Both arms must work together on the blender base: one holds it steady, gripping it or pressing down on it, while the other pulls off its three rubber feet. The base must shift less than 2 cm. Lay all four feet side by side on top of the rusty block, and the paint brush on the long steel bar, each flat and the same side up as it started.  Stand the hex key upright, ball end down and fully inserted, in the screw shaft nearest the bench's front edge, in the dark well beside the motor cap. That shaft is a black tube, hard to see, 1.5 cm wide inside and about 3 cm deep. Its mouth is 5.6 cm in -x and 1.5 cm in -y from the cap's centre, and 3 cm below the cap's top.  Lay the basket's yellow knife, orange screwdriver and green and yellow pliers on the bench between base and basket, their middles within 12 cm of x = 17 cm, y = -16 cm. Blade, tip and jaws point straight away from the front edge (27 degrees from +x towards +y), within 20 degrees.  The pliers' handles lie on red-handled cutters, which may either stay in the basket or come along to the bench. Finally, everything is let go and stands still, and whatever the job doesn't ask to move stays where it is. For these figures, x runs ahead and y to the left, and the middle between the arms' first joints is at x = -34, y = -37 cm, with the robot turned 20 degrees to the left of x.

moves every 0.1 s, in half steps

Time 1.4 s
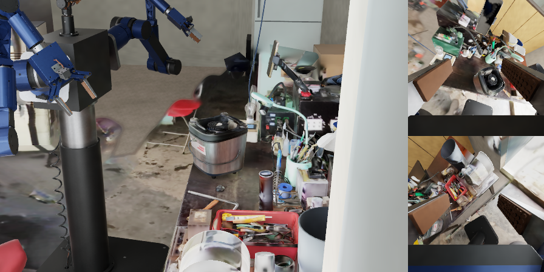C521 R421606579556582489433537436076 L499608825574564481510461408076

L501500504502498500500
L505500513504492501500
L512496524508486500500
L517492535515480501500
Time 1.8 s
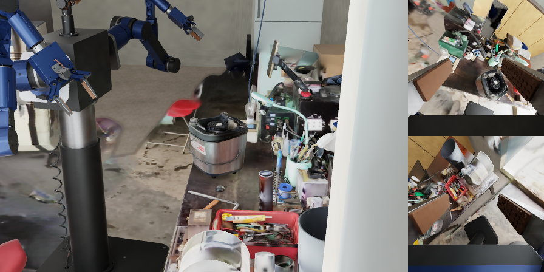C521 R421606579556582489433537436076 L501606829576564490517465408076

L520488541520476499500
L524484542526474496500
L531478536527474494500
L537476526531478493500
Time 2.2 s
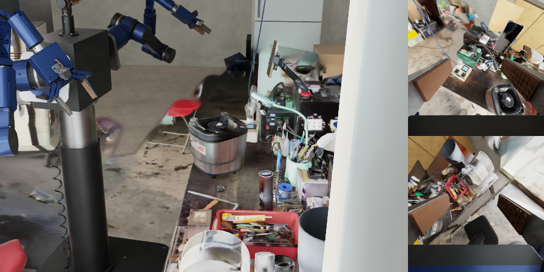C521 R421606579556582489433537436076 L508601837579559517535480408076

L544478510535484490500
L549486488535490490500
L549498466535498492500
L551518439535510492500
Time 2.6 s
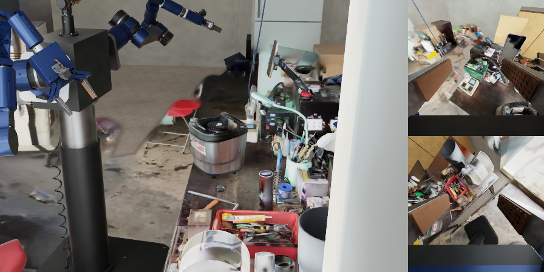C521 R421606579556582489433537436076 L520597832583545534538499408076

L548544415530518495500
L538574399525524500500
L522604384520530508500
L500630379513534513500
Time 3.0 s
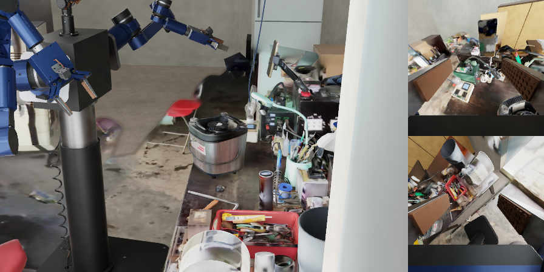C521 R421606579556582489433537436076 L527614807589540523519513403076

L477648378507536519500
L450658384502536524500
L428658394498534527500
L410648408495530530500
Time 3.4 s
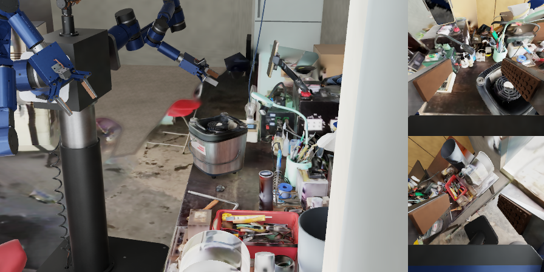C521 R421606579556582489433537436076 L515647782583555498490512401076

L401632423493524530500
L403612439492518529500
L413586453491516525500
L433560469494510520500
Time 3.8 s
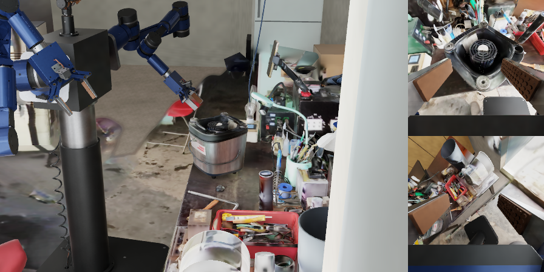C521 R421606579556582489433537436076 L496668768569570483475501403076

L462534486498504511500
L487512497
L499502504
L499500506
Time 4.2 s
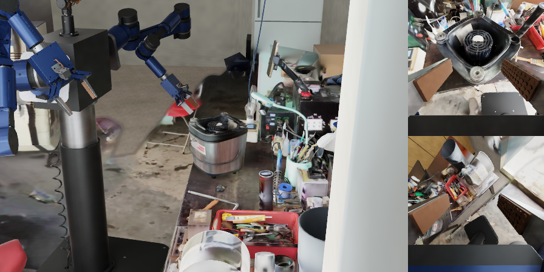C521 R421606579556582489433537436076 L493671766567572481474500404076

L499500506
hold
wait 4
R501500504
R503500512503498503500
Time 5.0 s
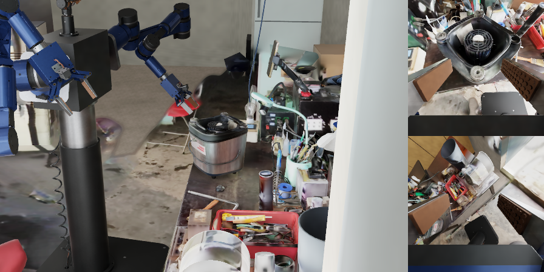C521 R421606580556582489433538436076 L493671767567572481474500404076

R504500524506496507500
R503502538509494510500
R502506553510492514500
R501508566512492518500
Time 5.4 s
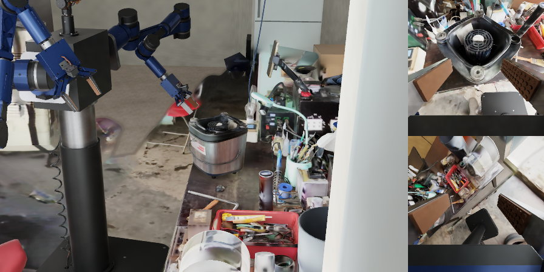C521 R422606590549587499433537435076 L493671767567572482474500404076

R498510579518492523500
R493512592523492527500
R484516607526494533500
R479514618530498538500
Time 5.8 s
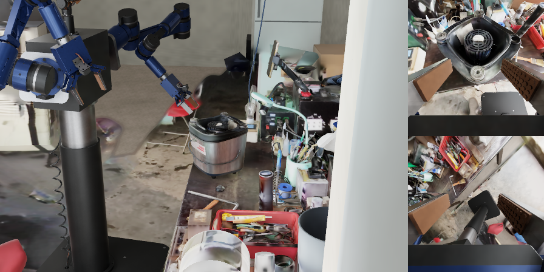C521 R420609613529594519429535439076 L493671767567572482474500404076

R473510628535502543500
R469504637538506548500
R471496645538510555500
R473486648539516561500
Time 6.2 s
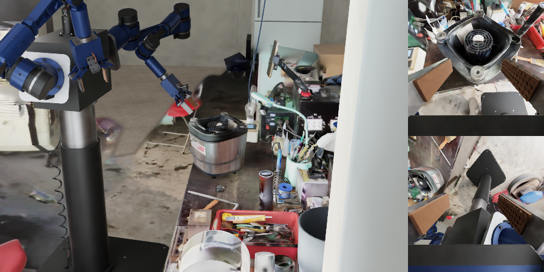C521 R414608645496588548414521454076 L493671767567572482474500404076

R482476648540522565500
R496468647539526569500
R513464643536532572500
R536466633532536575500
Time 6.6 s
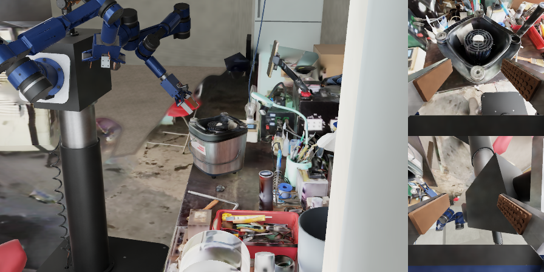C521 R415599678471559575404482477076 L493671767567572482474500404076

R556472622530538575500
R574482612524542576500
R587498599520542575500
R596516584517540572500
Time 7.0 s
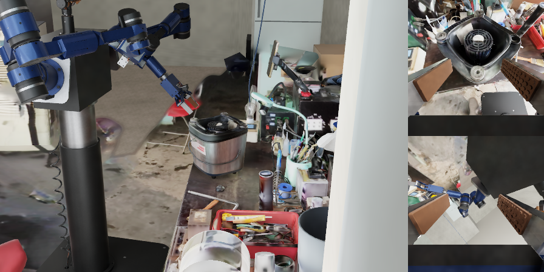C521 R434596702475525593425434498076 L493671767567572482474500404076

R599534571513540571500
R594548558509536566500
R585558546506532560500
R574564536504530552500
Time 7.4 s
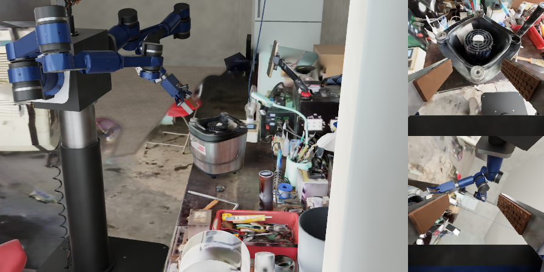C521 R455606714494511599466406508076 L493671767567572482474500404076

R560564527502524545500
R543556518501518537500
R528542514502514524500
R516524506501508514500
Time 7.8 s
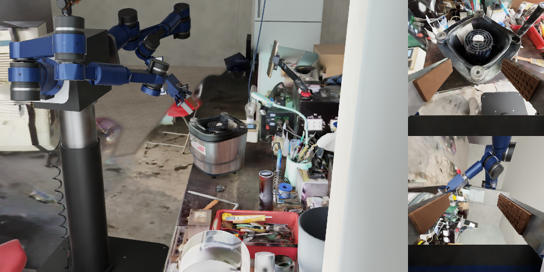C521 R464616717505510599490401510076 L493671767567572482474500404076

R505510503
hold
hold
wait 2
R511500504501504504500
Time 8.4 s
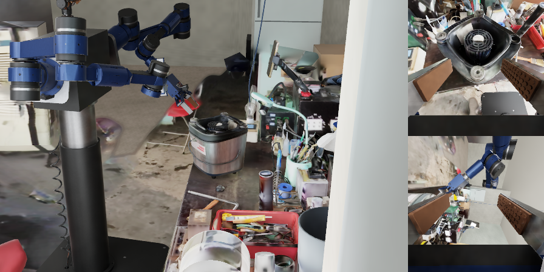C521 R464617718506510599493401510076 L493671767567572482474500404076

R542500513501512514500
R575504523503522530500
R604512533506534544500
R624528536507542556500
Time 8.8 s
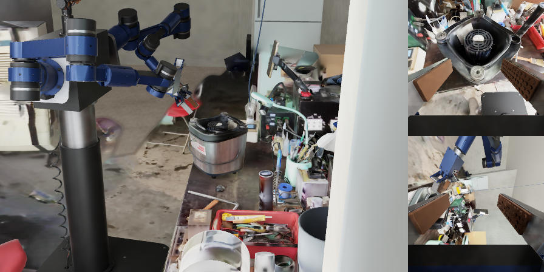C521 R485619723525511596522403505076 L493671767567572482474500404076

R632548535508546568500
R627568534507548574500
R610590531508550578500
R585608527506550579500
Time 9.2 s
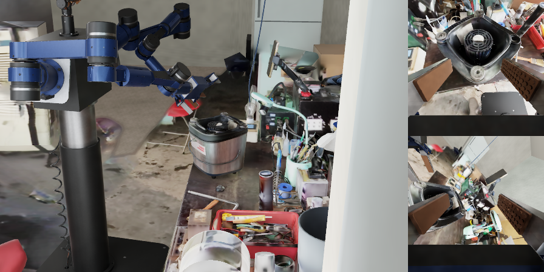C521 R512637728550528582571432480076 L493671767567572482474500404076

R553622524505550581500
R520624524504548579500
R491620523503542571500
R471604523500536562500
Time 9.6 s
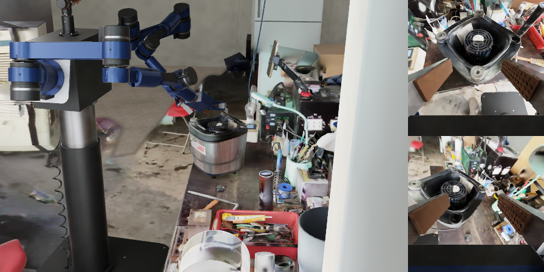C521 R515664731552558563584481449076 L493671767567572482474500404076

R461584519500530551500
R462560515499520537500
R476534510499512521500
R491512506499504506500
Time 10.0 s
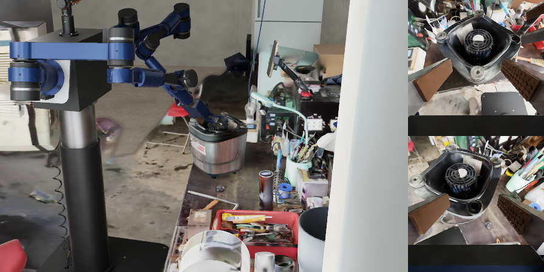C521 R509675734545570556578500438076 L493671767567572482474500404076

hold
hold
hold
hold
R500500498500500500470 L500502498500500500467
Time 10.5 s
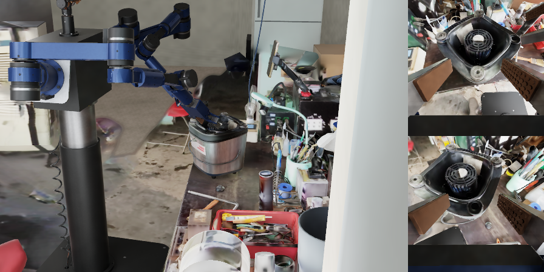C521 R509675734544570556578500438071 L492671767567572482474500404071

R500502498500500500470 L500504498500500500467
R501504498500500500479 L500504498500500500477
R501504496 L500504498
R500504498 L498504499
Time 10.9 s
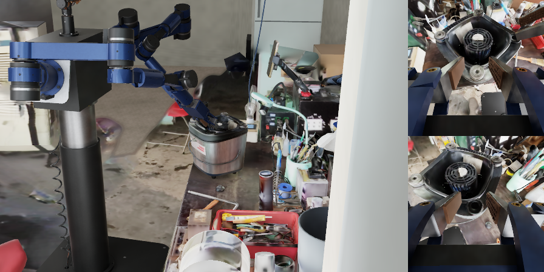C521 R509675734544570556578500438044 L492672767567572481474500404041

R500502500500500500460
R500502498500500500460
R500502498500500500470
R500500500500500500489
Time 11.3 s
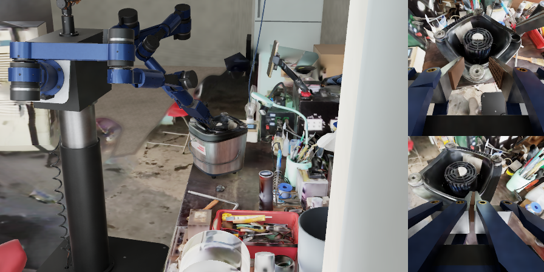C521 R509676734544570556578500438000 L492672766567572481474500404042

hold
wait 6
R500508500
R500520500
R498522500
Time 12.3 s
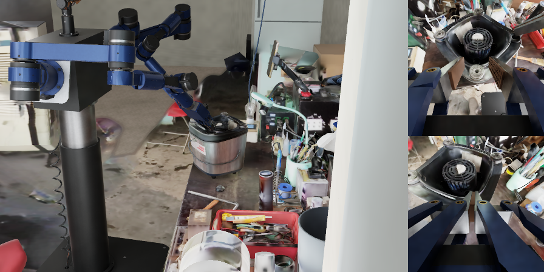C521 R509678733545570556578500438000 L492672766567572481474500404042

R498512500
hold
hold
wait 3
R500504500
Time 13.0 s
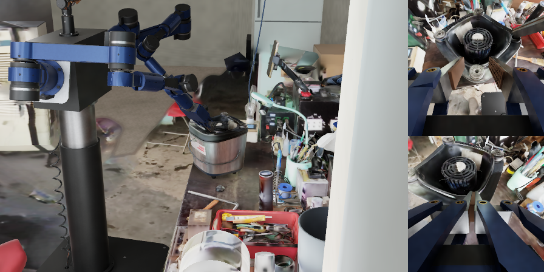C521 R509679733545570556578500438000 L492672766567572482474500404042

R500506500
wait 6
R500502500
hold
hold
